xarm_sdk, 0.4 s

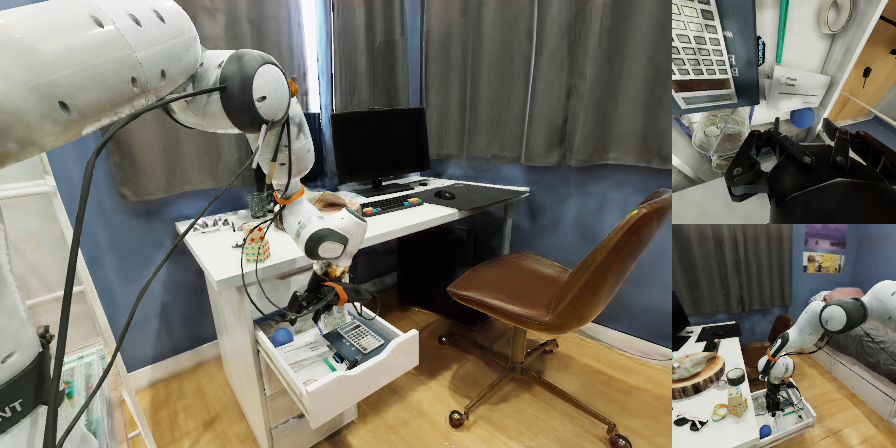R 511 317 -155, -35 32 -88, -93 -4 35, 71. Camera 126 -392 357, 57 77 -28, 79 -61 -7
arm.set_servo_cartesian([510.8, 317.3, -155.2, 158.1, 18.3, -94.7])
arm.set_gripper_position(732)

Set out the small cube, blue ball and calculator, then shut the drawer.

arm.set_servo_cartesian([496.4, 334.2, -152.5, 156.2, 23.4, -94.7])
arm.set_gripper_position(729)
